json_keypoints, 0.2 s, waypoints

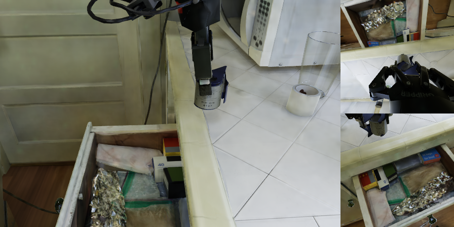R 500 -237 89, 11 -10 -99, 60 80 -1, 64. Camera 214 -592 319, 42 72 -55, 86 -51 0
{"arm": {"points": [486.9, -224.9, 207.8, 474.5, -270.1, 89.7, 524.9, -203.4, 88.5]}}

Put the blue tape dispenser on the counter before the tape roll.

{"arm": {"points": [533.5, -237.1, 203.9, 528.5, -263.2, 84.8, 558.2, -231.2, 84.6]}}
